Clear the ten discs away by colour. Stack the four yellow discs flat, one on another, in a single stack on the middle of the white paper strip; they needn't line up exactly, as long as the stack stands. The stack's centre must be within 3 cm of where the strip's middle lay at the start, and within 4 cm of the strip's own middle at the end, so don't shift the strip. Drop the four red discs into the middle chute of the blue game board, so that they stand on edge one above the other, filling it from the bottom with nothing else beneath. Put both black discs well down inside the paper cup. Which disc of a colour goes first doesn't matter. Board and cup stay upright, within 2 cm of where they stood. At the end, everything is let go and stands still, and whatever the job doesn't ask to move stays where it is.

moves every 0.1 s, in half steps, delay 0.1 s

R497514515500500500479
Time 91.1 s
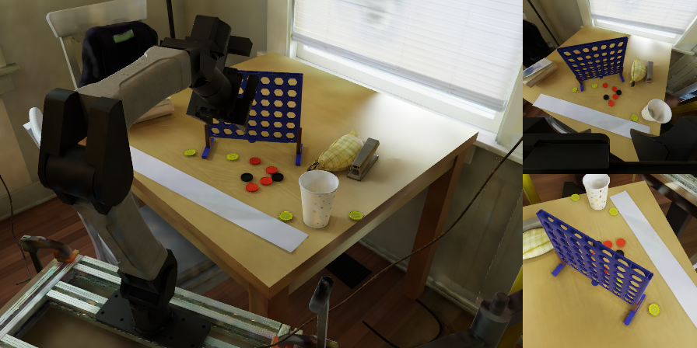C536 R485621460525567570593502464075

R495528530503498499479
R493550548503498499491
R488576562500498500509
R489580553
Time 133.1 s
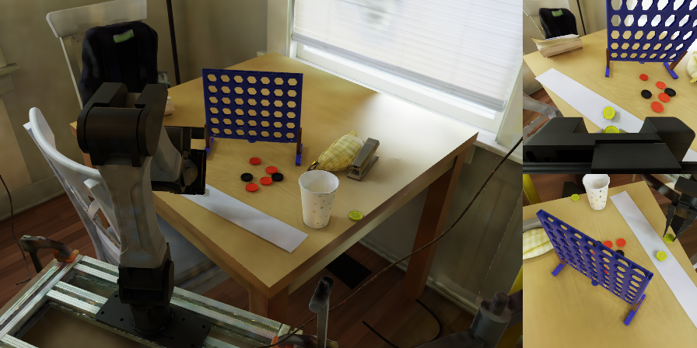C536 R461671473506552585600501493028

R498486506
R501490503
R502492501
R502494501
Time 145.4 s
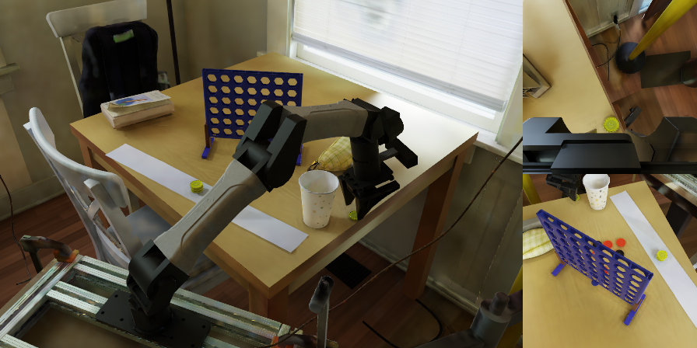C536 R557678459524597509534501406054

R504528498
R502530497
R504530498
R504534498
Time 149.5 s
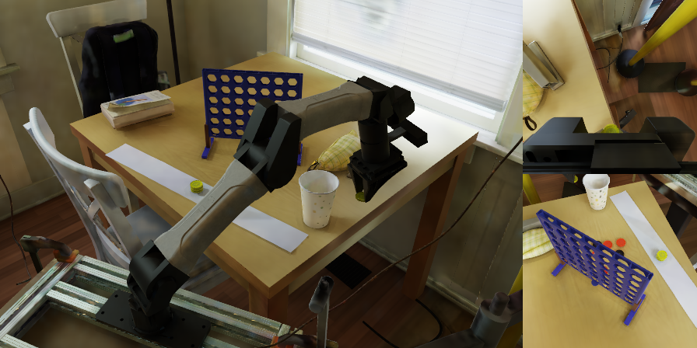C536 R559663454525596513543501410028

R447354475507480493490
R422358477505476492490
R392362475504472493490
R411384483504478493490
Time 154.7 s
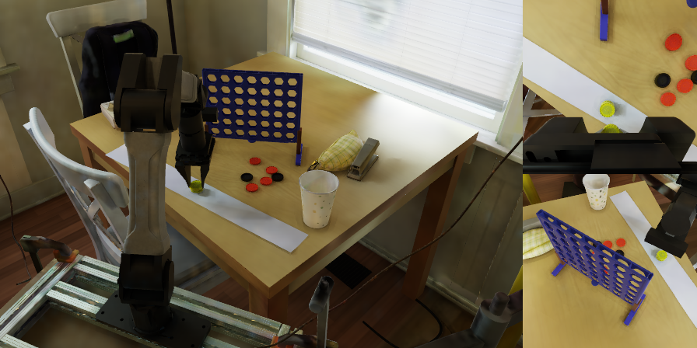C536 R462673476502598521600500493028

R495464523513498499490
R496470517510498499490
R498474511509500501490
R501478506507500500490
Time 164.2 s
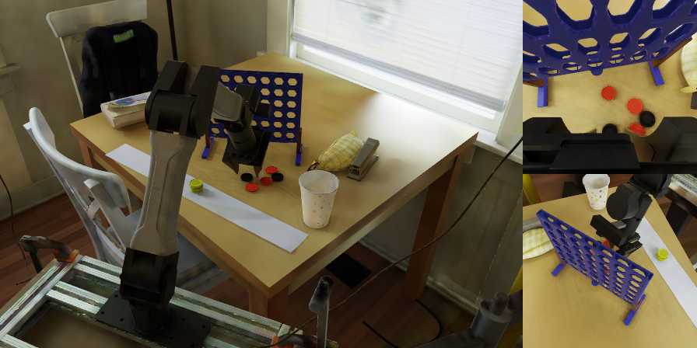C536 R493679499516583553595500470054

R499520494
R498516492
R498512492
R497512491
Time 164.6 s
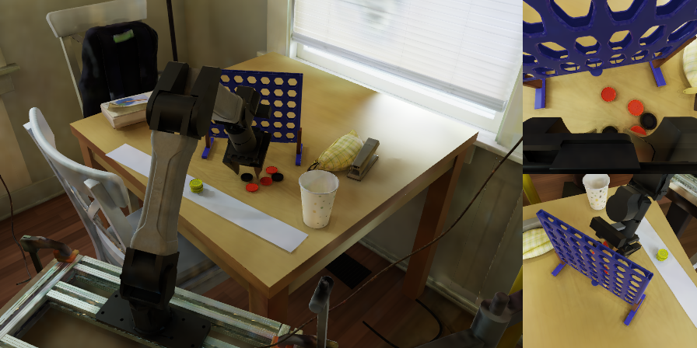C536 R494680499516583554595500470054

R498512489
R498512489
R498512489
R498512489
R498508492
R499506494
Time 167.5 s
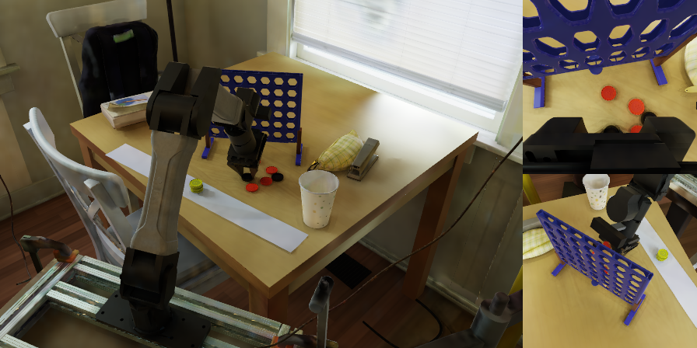C536 R493681499516583554595501470028

R518340502512508496490
R518350509515508495490
R542344491513516499490
R557352461504524501490
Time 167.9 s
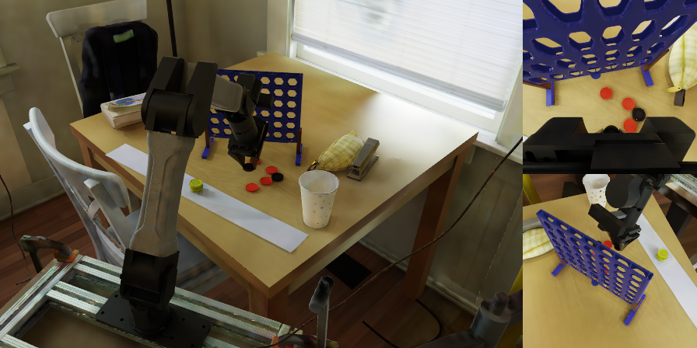C536 R495668497518582554595501468028

R565370440497528505490
R566378436497528505490
R557388439499524504490
R532406459502518501490
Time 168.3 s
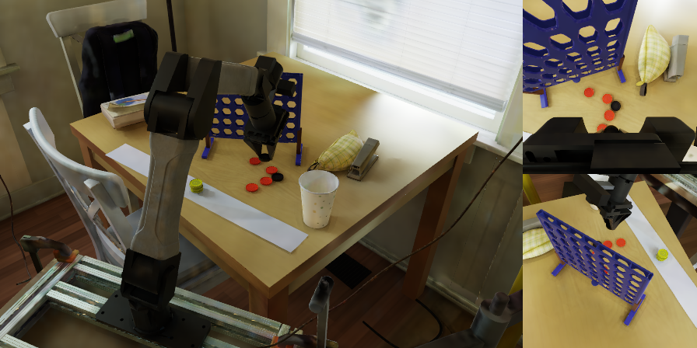C536 R506659489521586547590501457028

R530412458502516501490
R538410456503518502490
R550404449503520502490
R543408464508518498490
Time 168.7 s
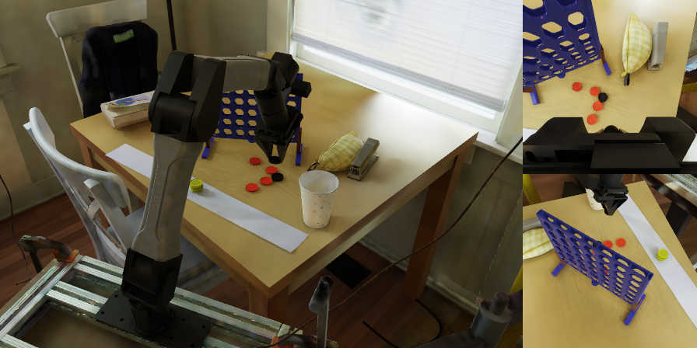C536 R512655480522590539586501449028

R545412460507518497490
R541418455504516498490
R548416448503518499490
R541422462507514497490
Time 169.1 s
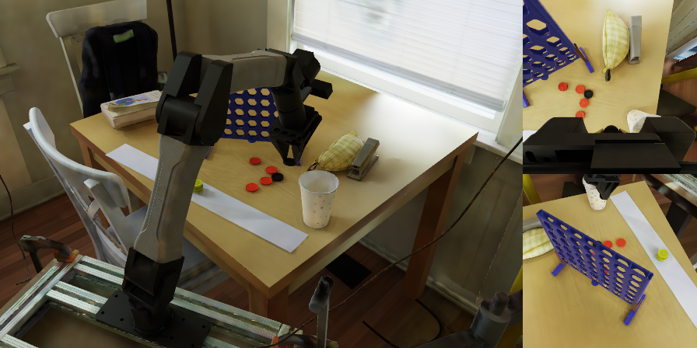C536 R520651472523591533581501441028

R546436456504516498490
R546450451501514498490
R552454446500514500490
R543456464502510497490
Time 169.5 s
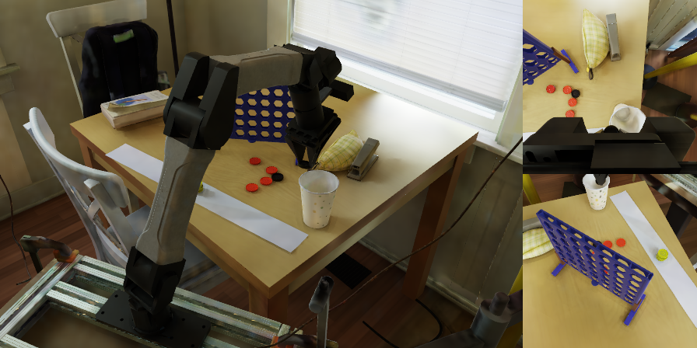C536 R528647463524593528575501434028

R532492476502508497490
R519526489501504498490
R515548495501502498490
R513532502
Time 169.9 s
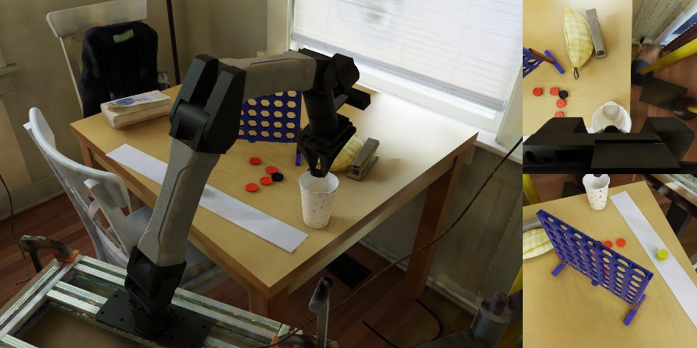C536 R533652456523594524571500429028

R518522512508502491490
R523510520512502489490
R522508521513500487490
R520504520512500489490
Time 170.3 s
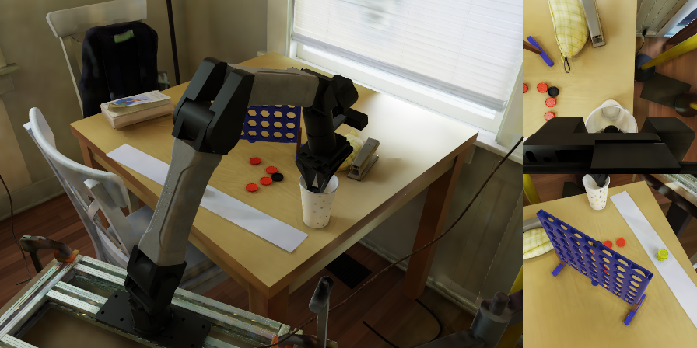C536 R532660455522595522571500429028

R520500520512500489490
R520496520511500490490
R520494520511500490490
R517496518508500491490
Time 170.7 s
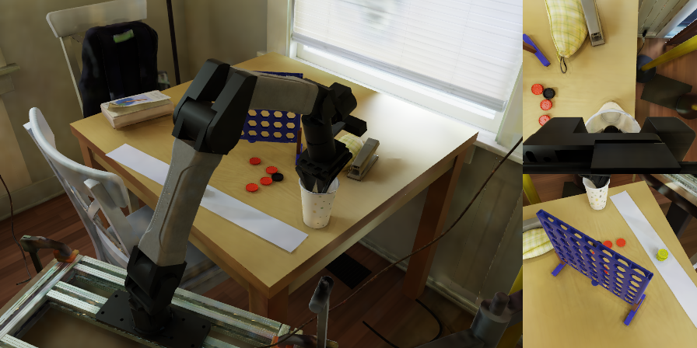C536 R533663455523594523570500429028

R516496515508500491490
R513500513507500493490
R511498512506500494490
R508496510505500496490
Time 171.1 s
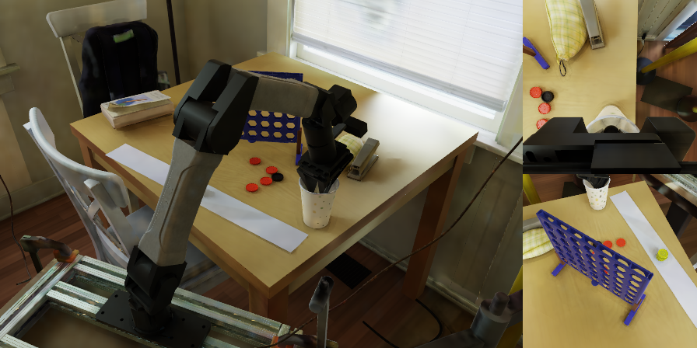C536 R534664456525594525571500429028

R505494508
R506494506
R506494506
R504494505
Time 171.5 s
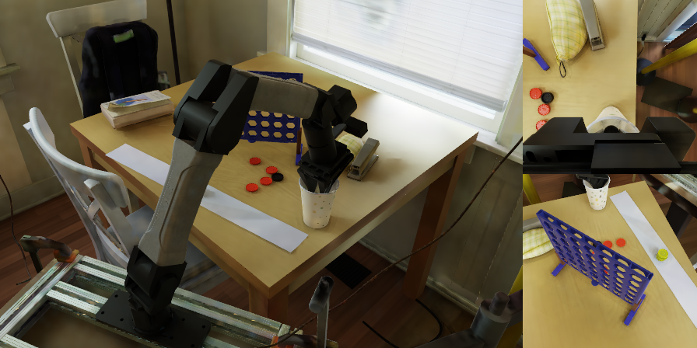C536 R534665456525593525571500429028

R504494505
R504494505
R502494504
R502494504
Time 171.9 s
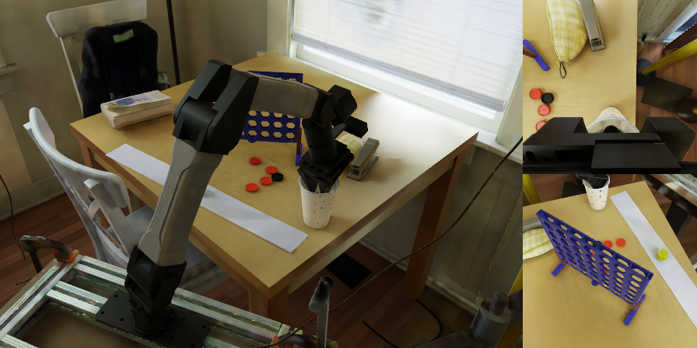C536 R535665457526593526571500429028

R502494504
R503494502
R502494501
R502494501
R502494501
R502494501
R502494501
R501496503
R502496501
R502494501
R502494501
R502496501
R501496503
R502496501
R502496501
R502496501
R501496503501500498514
R502496501501500498509
R502496501501500498507
hold
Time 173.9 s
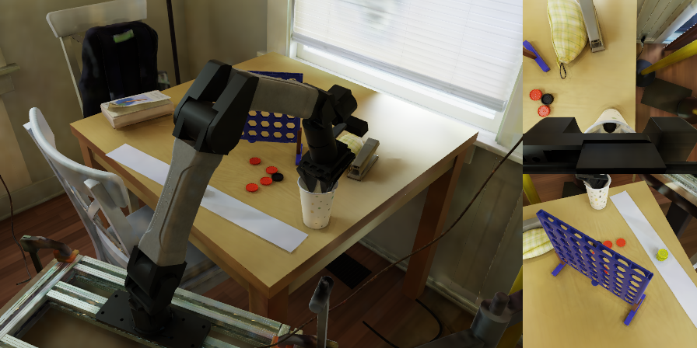C536 R535664457526593526571500429037

hold
hold
R497472501500500500493
R498448499500500500493
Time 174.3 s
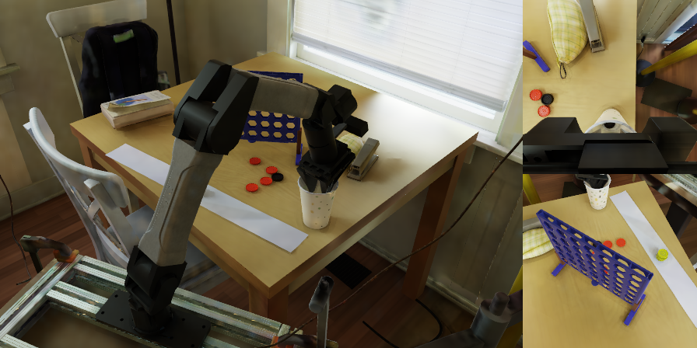C536 R535664457526593526571500429033

R496406499
R493378500
R456378509499496502500
R415392516497490505500
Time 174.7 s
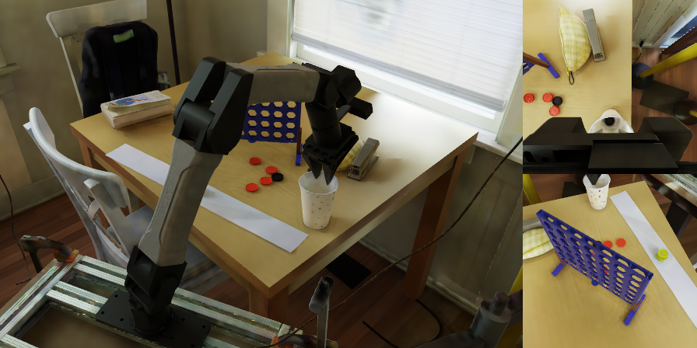C536 R537652459529591528571500429029

R390448519492488509500
R384492524489488510500
R395522525489490510500
R432530506490498508500
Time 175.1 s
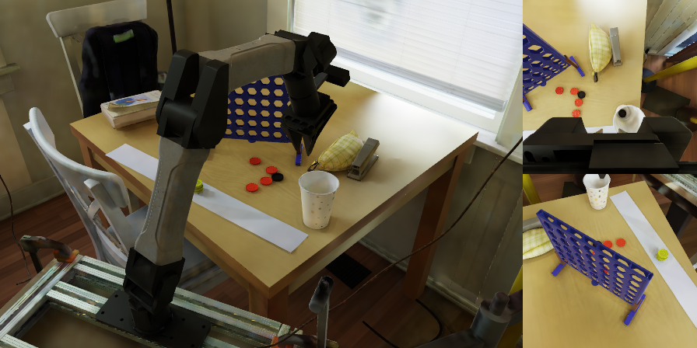C536 R521641467525591532577502437029

R447538508492498505524
R452542519494498501524
R447546530498494499513
R457534529
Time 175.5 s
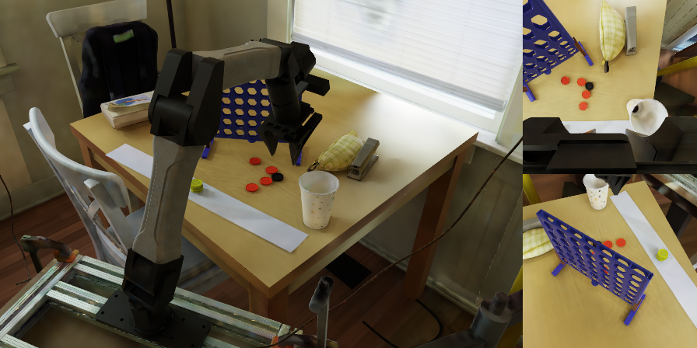C536 R514647468521593529579501438055

R460540536501494498500
R468548539501494498500
R466566545499494497500
R473562530
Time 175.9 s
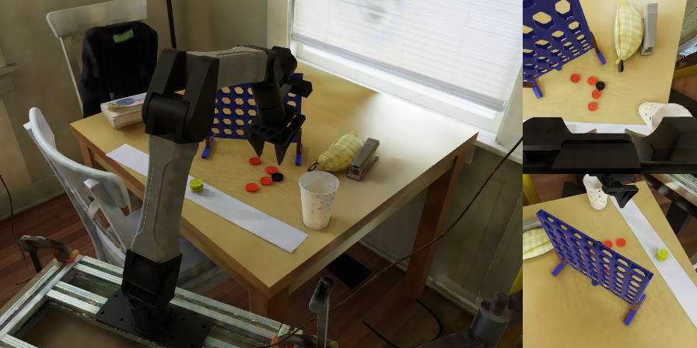C536 R507651474520592532582502443053

R474578536494494501500
R482588538493494503500
R484592542494494501500
R486580532492496502500
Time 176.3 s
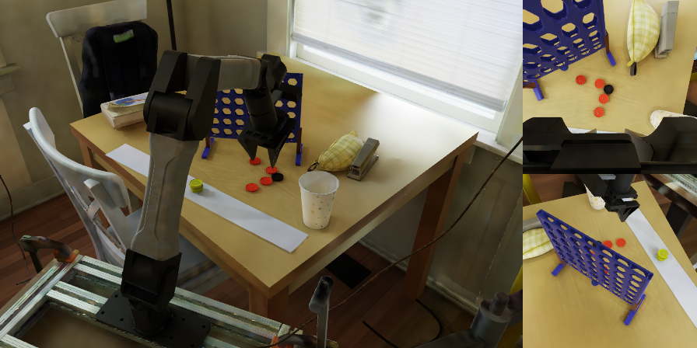C536 R503659480519592533585502447053

R493566533494496501500
R503550533
R512542536
R513538535498498499500
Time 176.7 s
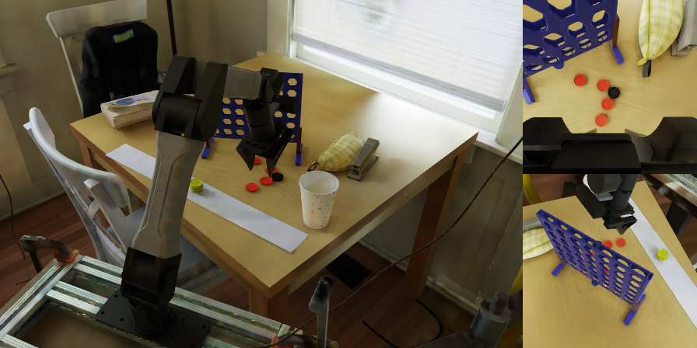C536 R502668485517593532586501449053

R509534527
R506534520
R502534516
R503534514
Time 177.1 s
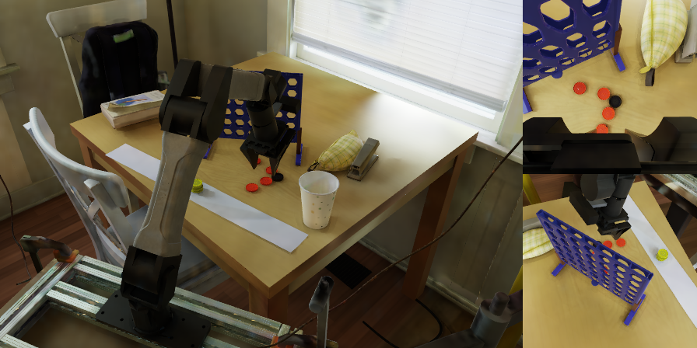C536 R504670489518593533586502449053

R503534514
R501534513496496499500
R499532509
R497528505
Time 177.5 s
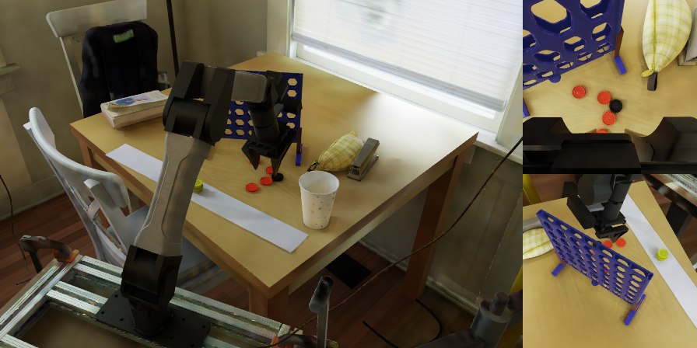C536 R505672491518593533586502449053

R498526503
R498524503
R498524503
R496522502
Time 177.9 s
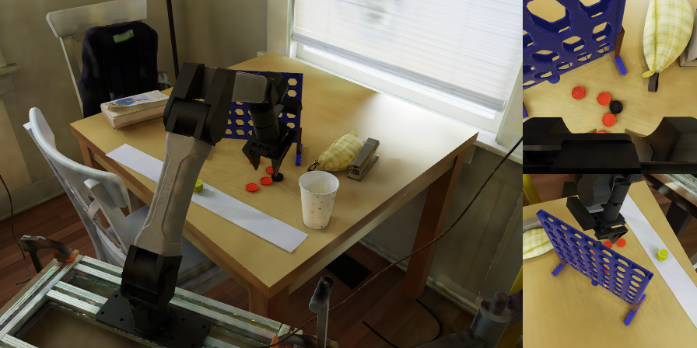C536 R505673491518593533586501449053

R496514499
hold
hold
R503496499
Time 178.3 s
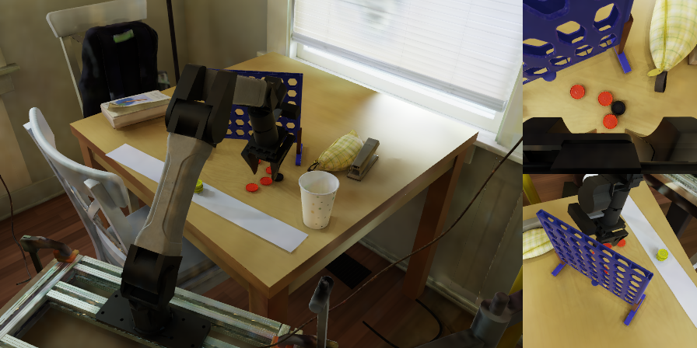C536 R504676491517593531587501450053

R503496499
R503496499
R503496499
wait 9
R503506507
R504514512
R506518513
R503528507
R500538500
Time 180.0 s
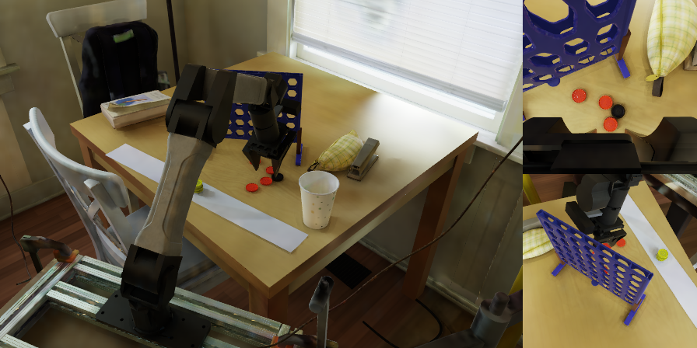C536 R506675494518592534587501450053

R498540496
R498538496
R499536494
R499534494
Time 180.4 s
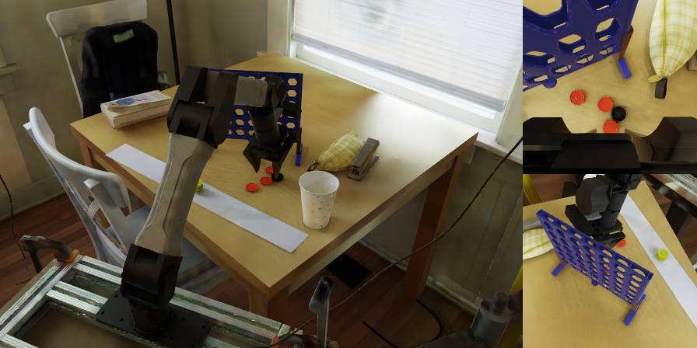C536 R506676494518593533587501450053

R497538493
R495544490495500504500
R493544488493500503500
R493542486492500505500
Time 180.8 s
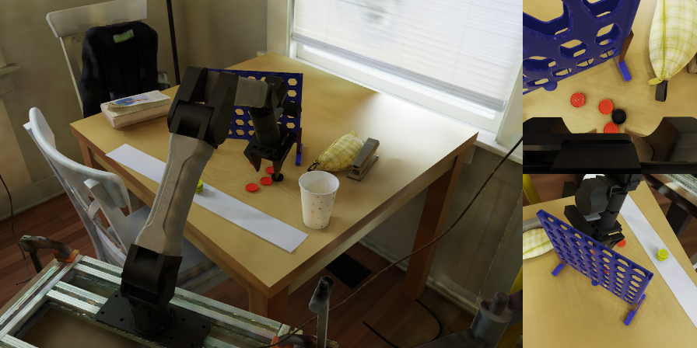C536 R506677495519592535587501450053

R491540485492500505500
R494540484492500505500
R492538483492500505500
R492538483491500503500
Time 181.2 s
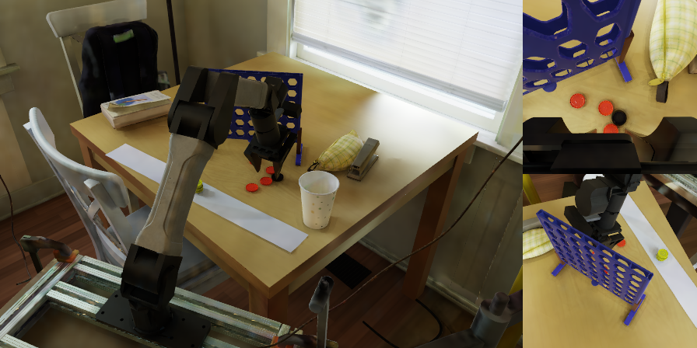C536 R506677495519592535587501450053

R491534485492500505500
R493524488493500503500
R497508493
R497504498
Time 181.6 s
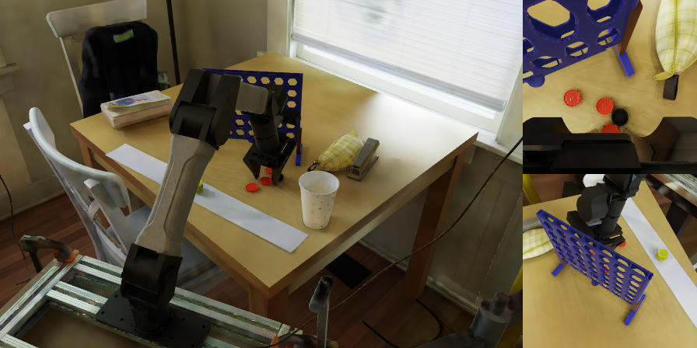C536 R506682494518593532587501450053

R499502497
R499502497499500502460
R499502497499500502460
R497502498499500502473
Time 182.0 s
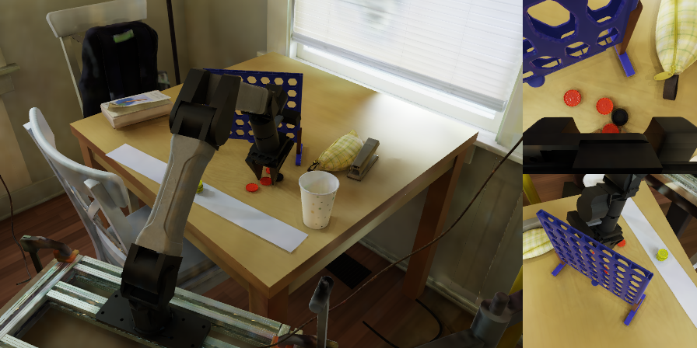C536 R506682494518593532587501450034

R497504498499500502485
R498502496499500502485
R499502497499500502485
R498502496
R497502498
R499502497
R499502497
R499502497
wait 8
R503456507508500495490
R508410517518500490490
R507384519524498489490
R506358520530496486490
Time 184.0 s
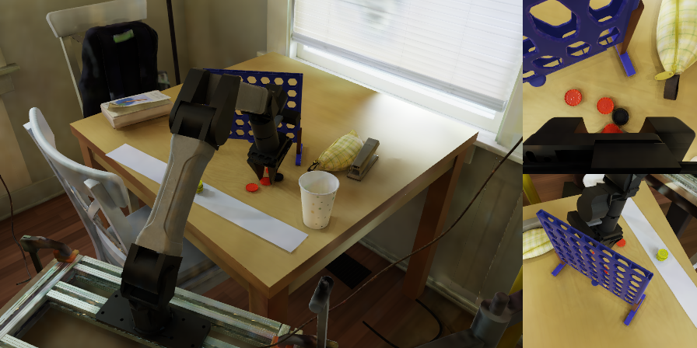C536 R505681493517593532587501451028

R505348529544492483490
R501352534554488480490
R497364541559484479490
R497370553563482477490
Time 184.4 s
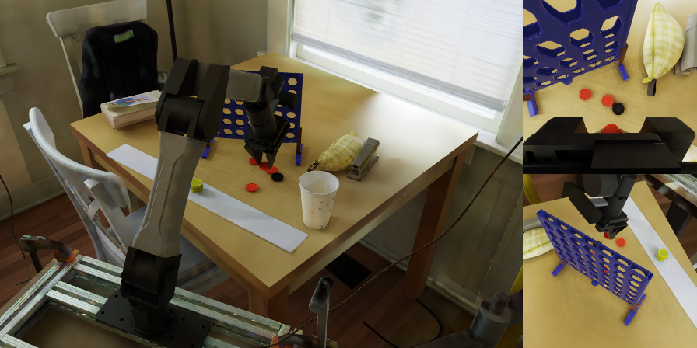C536 R504666492520587545589503454028

R496370564569482475490
R493362569571482475490
R492356571574482474490
R488348573574480474490
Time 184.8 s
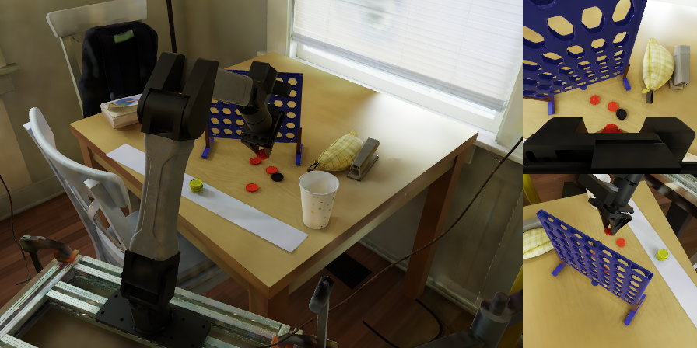C536 R503659495522575562592506460028

R490368563560484477490
R487366561560484477490
R483366558562484478490
R477360554566482476490
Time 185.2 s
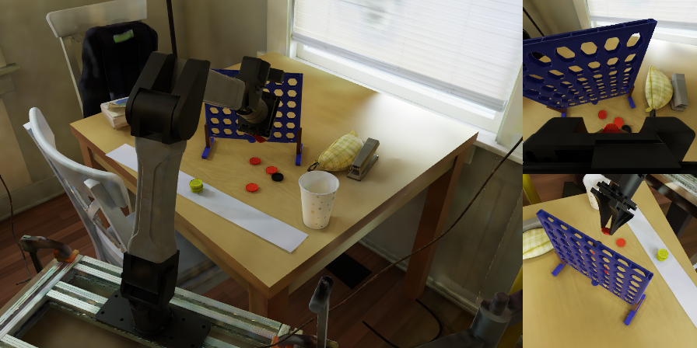C536 R502651501522559578594507468028

R476350556569482475490
R481360547559486479490
R479356546560484477490
R479352543563484477490
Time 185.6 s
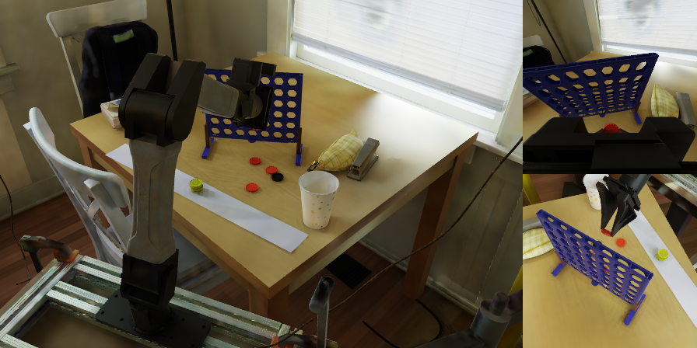C536 R499643507520540590597506476028

R473350542567482477490
R468344541571480475490
R474358533559484479490
R481376521545490482490
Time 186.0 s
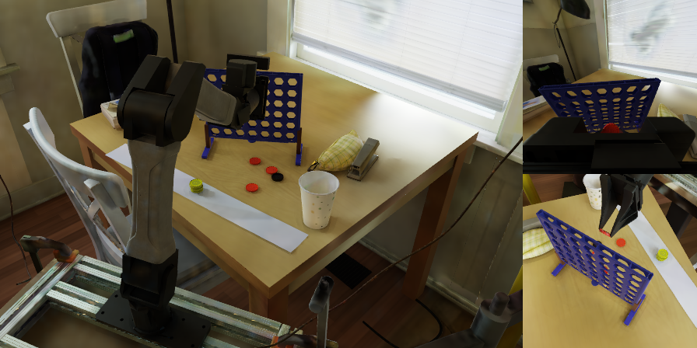C536 R497635512516521596598504483028

R487400513532494487490
R490418505525496490490
R489426502522496493490
R489428502520496491490
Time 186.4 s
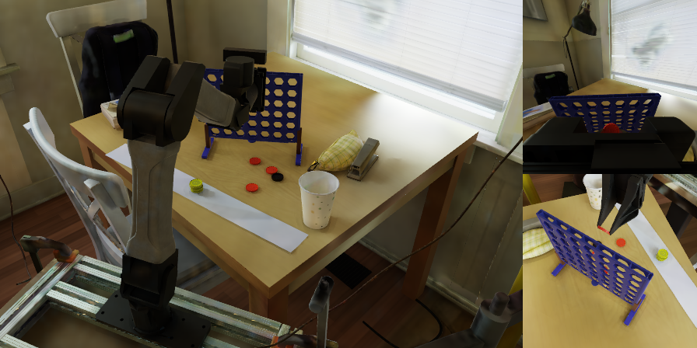C536 R496630514514512598599502486028

R488436500516496494490
R491446499513498494490
R496466499509500497490
R500490500
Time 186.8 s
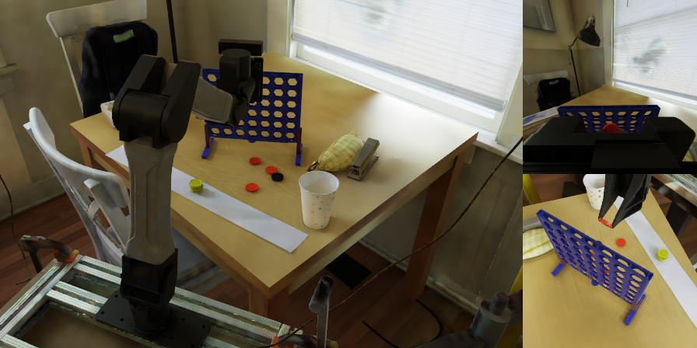C536 R495622514513504599599500487028

R502508501
R503514499
R503514499
R503514499
R502514501
R500512500
R500512500
R500512500
R500512500
R502512501
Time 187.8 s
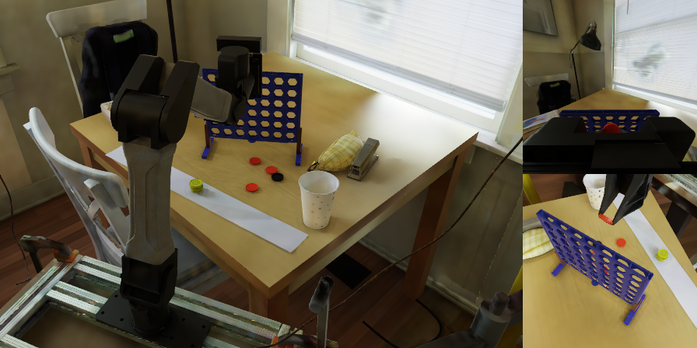C536 R494620514512502599599500488028

R502510501
R502508501
R502508501
R502506501
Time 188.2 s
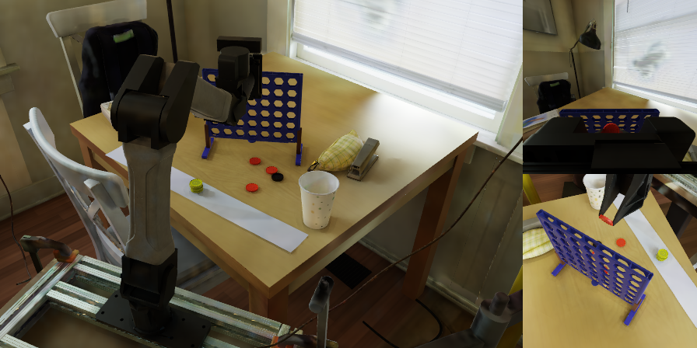C536 R494620514513503599599500487028

R502506501
R500504500
hold
hold
hold
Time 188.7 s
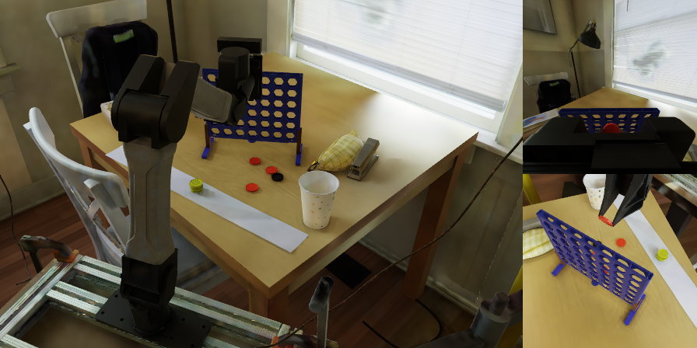C536 R495621514513503599599500487028

R500482507513498499490
R500464514528498497490
R500450522541498496490
R500438526549498494490
R499430531554498494490
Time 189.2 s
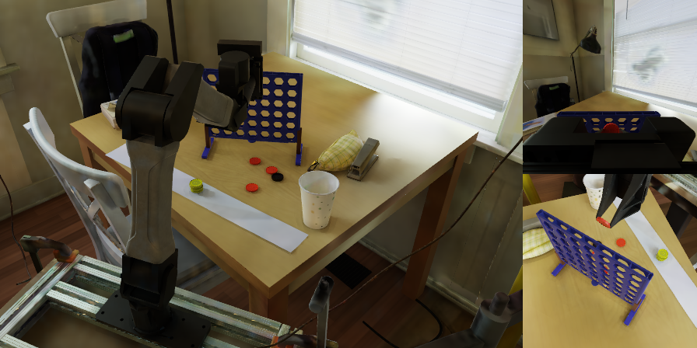C536 R495620517513495599599499487028

R499424531558498492490
R499432531554498494490
R500434529549498494490
R501430524544498495490
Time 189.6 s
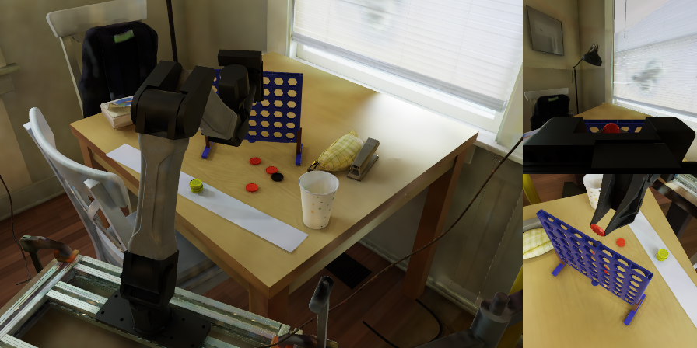C536 R496621522512478597599500488028

R499426516539500495490
R500432512531500496490
R498442511524500496490
R500452514518498498490
